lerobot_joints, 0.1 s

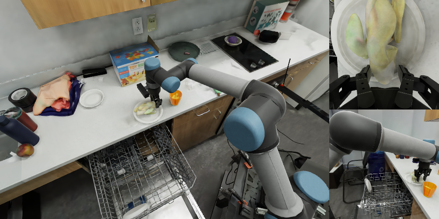R joints -201 -46 60 -104 -90 -80, 775 -150 42, 0 0 -100, 86 -51 0, 49. Camera 438 382 810, 27 -53 -80, -89 -45 0
{"j1.pos": -200.8, "j2.pos": -45.5, "j3.pos": 59.8, "j4.pos": -104.2, "j5.pos": -89.9, "j6.pos": -79.9, "grip.pos": 58}

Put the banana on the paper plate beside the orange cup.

{"j1.pos": -200.7, "j2.pos": -47.1, "j3.pos": 56.6, "j4.pos": -99.5, "j5.pos": -89.8, "j6.pos": -79.7, "grip.pos": 62}
